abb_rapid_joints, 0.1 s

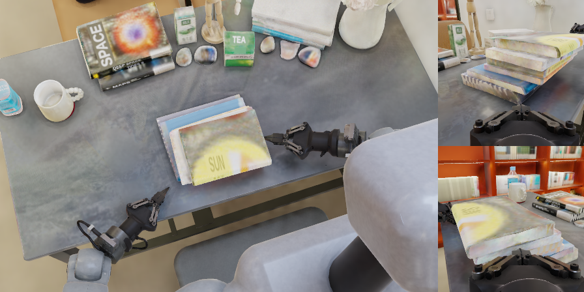R joints 101 -73 -147 98 2 0 -59, 398 -55 80, 46 83 -31, 88 -48 0, 0. L joints 77 -35 -6 -82 -34 -28 35, 360 220 25, 55 -79 -29, -82 -57 0, 0. Camera -8 200 1397, 30 -10 -95, -31 -95 0
T_ROB_R: MoveAbsJ [100.6,-72.6,-147.0,98.3,1.9,-0.1,-59.0], vmax, fine, tool0;
T_ROB_R: g_MoveTo 0.0;
T_ROB_L: MoveAbsJ [76.6,-35.4,-6.0,-82.0,-33.9,-27.8,35.2], vmax, fine, tool0;
T_ROB_L: g_MoveTo 0.0;

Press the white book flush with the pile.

T_ROB_R: MoveAbsJ [98.1,-72.3,-146.1,96.7,2.5,3.9,-59.5], vmax, fine, tool0;
T_ROB_L: MoveAbsJ [81.2,-36.6,-6.7,-85.2,-32.2,-27.8,28.2], vmax, fine, tool0;
